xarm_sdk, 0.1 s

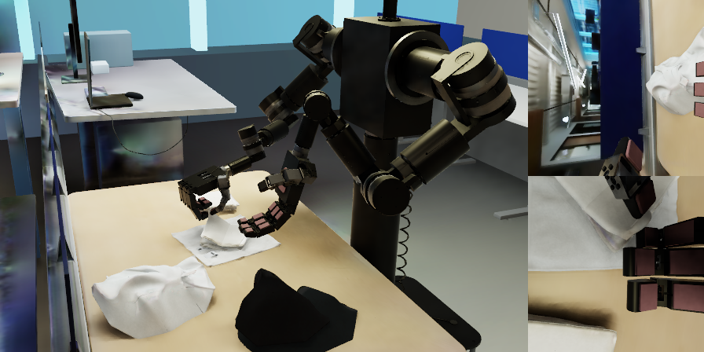R 546 -268 64, 29 83 -47, 72 -52 -47, 0, tips -16 94 159, -29 112 141, -29 102 91, -27 123 69. L 533 238 341, 56 74 -36, -47 65 60, 113, tips -31 -93 164, 44 -213 209, 40 -239 184, 37 -257 151. Camera 1034 1673 948, -32 -88 -34, -94 34 0
right.set_servo_cartesian([546.0, -268.5, 63.9, -135.2, -48.1, 17.7])
right.set_gripper_position(0)
right.move_thumb(-16.2, 93.7, 158.7)
right.move_index(-29.2, 111.6, 141.2)
right.move_middle(-28.6, 102.2, 91.2)
right.move_ring(-27.0, 123.2, 69.2)
left.set_servo_cartesian([532.5, 237.5, 341.5, 121.3, 45.6, 166.4])
left.set_gripper_position(788)
left.move_thumb(-31.2, -92.6, 163.7)
left.move_index(44.1, -213.4, 209.0)
left.move_middle(39.8, -239.5, 183.7)
left.move_ring(37.4, -256.9, 151.3)

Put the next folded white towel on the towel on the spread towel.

right.set_servo_cartesian([548.1, -279.2, 49.3, -135.0, -48.0, 17.6])
right.move_thumb(-16.9, 93.7, 158.7)
right.move_index(-29.7, 111.9, 141.4)
right.move_middle(-28.4, 102.2, 91.3)
right.move_ring(-26.8, 122.8, 68.9)
left.set_servo_cartesian([532.5, 237.4, 341.4, 121.3, 45.6, 166.5])
left.set_gripper_position(786)
left.move_thumb(-30.6, -92.9, 163.6)
left.move_index(44.6, -213.6, 209.1)
left.move_middle(39.5, -239.4, 183.7)
left.move_ring(37.3, -256.8, 151.3)
